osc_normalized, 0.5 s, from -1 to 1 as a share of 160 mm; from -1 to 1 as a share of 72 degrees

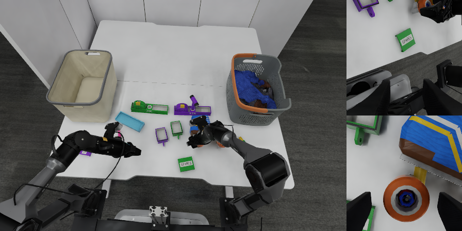R 293 -159 88, 22 11 -97, 44 -90 0, 78. L 162 117 235, 14 -66 -73, -17 -75 64, 36. Camera -98 -29 973, 51 1 -86, 5 -100 2

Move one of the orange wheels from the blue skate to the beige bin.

[0.003, 0.004, -0.060, 0.000, 0.000, 0.000, -0.50, 0.000, 0.000, 0.000, 0.000, 0.000, 0.000, 0.29]
